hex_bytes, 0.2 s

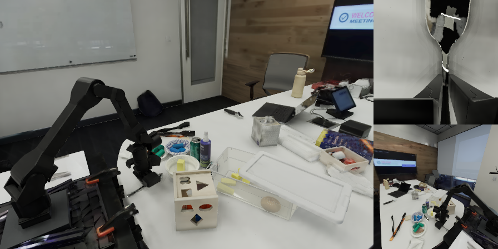R -193 613 674, 1 100 1, 65 0 -76, 5. Camera 630, -1 44 90, 100 2 0

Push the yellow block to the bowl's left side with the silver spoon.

7FA8017FC800800800C71
